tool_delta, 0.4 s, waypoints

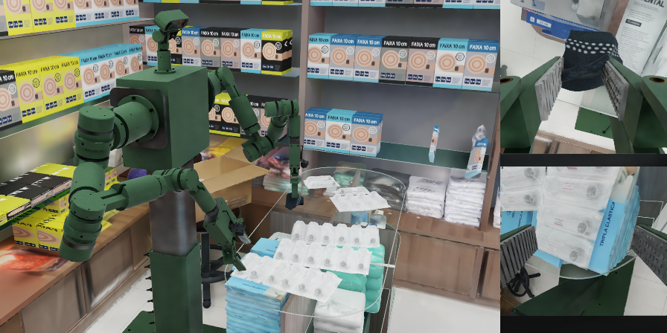R -14 761 1316, 40 85 35, -14 43 -89, 85. L 173 773 1832, 4 100 7, -7 8 -99, 37. Base. Camera 858, 0 34 94, 100 0 0

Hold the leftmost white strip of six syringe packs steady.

R500500500500500500500 L484550496498506554473
